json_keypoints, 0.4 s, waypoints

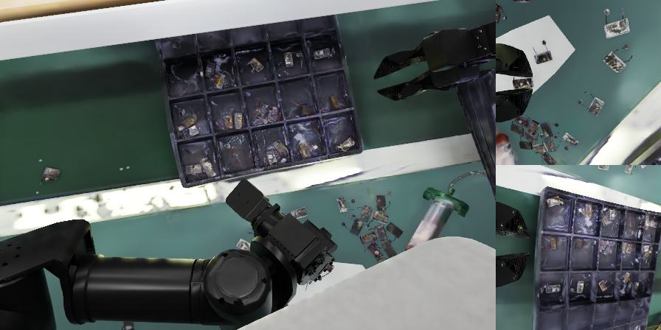R 518 -254 153, 25 49 -84, 94 10 34, 20. L 238 -93 58, 0 -30 -95, 59 -77 24, 14. Camera 151 50 861, 33 -5 -94, -16 -99 0
{"right": {"points": [488.3, -312.5, 253.3, 499.2, -255.6, 146.4, 536.5, -251.5, 159.8]}, "left": {"points": [237.4, -57.0, 172.8, 247.9, -105.7, 62.4, 227.9, -79.7, 54.2]}}

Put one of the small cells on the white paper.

{"right": {"points": [488.5, -312.5, 253.3, 499.5, -255.5, 146.5, 536.3, -251.4, 159.7]}, "left": {"points": [211.7, -67.3, 146.8, 216.7, -117.7, 37.1, 198.8, -96.7, 30.3]}}
